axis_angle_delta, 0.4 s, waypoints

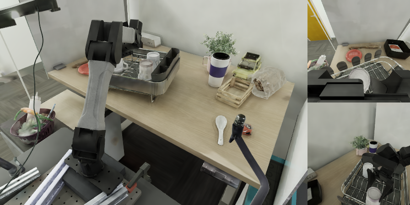R 482 332 334, 12 90 -43, 99 -14 -2, 63. Camera -204 -362 784, 66 44 -61, 56 -83 1

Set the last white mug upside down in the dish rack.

position: 0.0 0.0 -0.3; rotation: 0.03 -0.21 0.98 0.3; gripper: 2.2
